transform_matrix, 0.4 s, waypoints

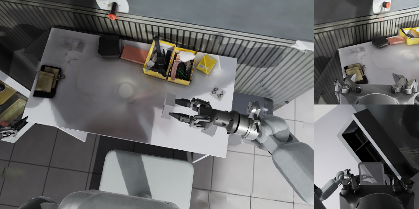R 359 -77 328, 6 99 9, 82 0 -58, 61. L 294 448 210, 76 -31 -57, -38 -93 0, 89. Camera 143 -63 1113, 27 4 -96, 16 -99 0
right matrix: 0.575 0.816 0.055 0.359 -0.101 0.004 0.995 -0.077 0.812 -0.578 0.085 0.328; gripper: 0.061
left matrix: 0.526 -0.378 0.762 0.294 -0.216 -0.926 -0.310 0.448 0.823 -0.001 -0.568 0.210; gripper: 0.089

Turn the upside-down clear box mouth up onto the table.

right matrix: 0.629 0.766 0.135 0.377 -0.208 -0.002 0.978 -0.088 0.749 -0.643 0.158 0.343; gripper: 0.050
